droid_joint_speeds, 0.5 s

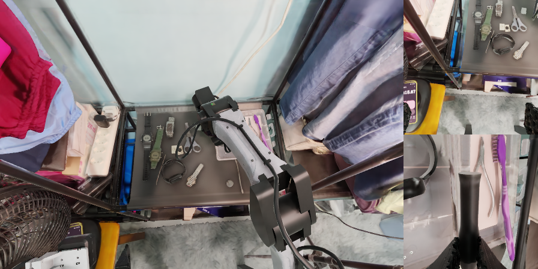R joints 17 128 107 -67 33 17, 444 -147 71, 17 -51 -84, -5 -86 51, 16. L joints -10 40 76 -83 -7 -8, 149 186 300, 69 1 -73, 0 -100 0, 94. Camera 152 8 754, 41 -5 -91, -11 -99 0

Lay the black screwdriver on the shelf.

[0.07, -0.08, 0.10, -0.29, -0.11, 0.32, 0.85, 0.00, 0.00, 0.00, 0.00, 0.00, 0.00, 0.00]
